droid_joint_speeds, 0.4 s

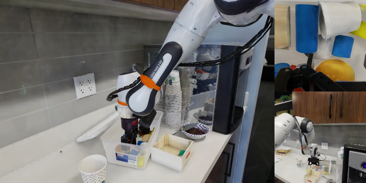R joints -9 40 17 -111 -20 148 -5, 601 100 19, -2 0 -100, -44 90 1, 79. Camera 113 550 488, 67 -69 -29, -72 -69 -3

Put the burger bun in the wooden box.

[0.06, 0.05, 0.00, 0.10, 0.01, -0.05, 0.03, 0.11]
